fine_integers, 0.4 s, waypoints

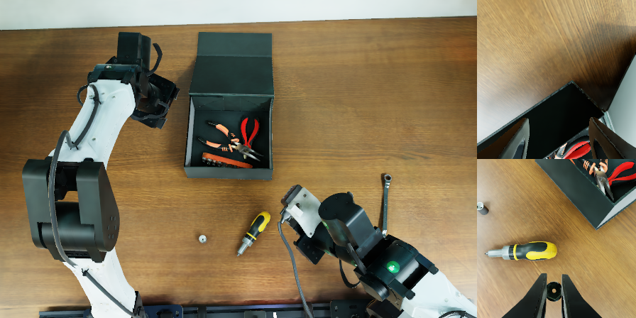R 186 -74 125, 45 51 -73, 75 -66 0, 12. L 453 185 106, 30 -19 -94, 81 -47 35, 49. Camera 28 29 896, 35 0 -94, -3 -100 -1
18596,-7391,12513,-24342,-11056,-9597,1231,45339,18459,10602,24388,14019,2341,4921

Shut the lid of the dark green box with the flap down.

18597,-7389,12515,-24327,-11058,-9615,0,53327,20211,8669,22010,6595,2637,4972
